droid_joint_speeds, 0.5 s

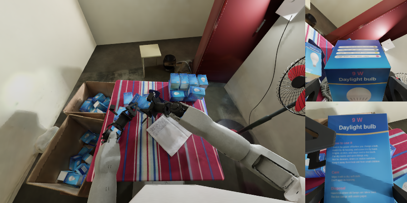R joints -25 -31 56 101 -31 -24 15, 523 112 221, 37 83 -42, 91 -41 0, 65. L joints -19 4 5 -110 61 29 15, 516 176 229, 88 -48 -4, -21 -45 87, 89. Torso joints -161. Base. Head 0 57. Camera 160 62 830, 54 0 -84, 0 -100 0

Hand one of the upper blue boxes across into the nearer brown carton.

[0.00, 0.00, 0.00, 0.00, 0.00, 0.00, 0.00, 0.31, 0.06, 0.00, -0.04, 0.05, 0.01, -0.02, -0.03, 0.01, 0.000, 0.000, 0.000, 0.000, 0.00, 0.00]
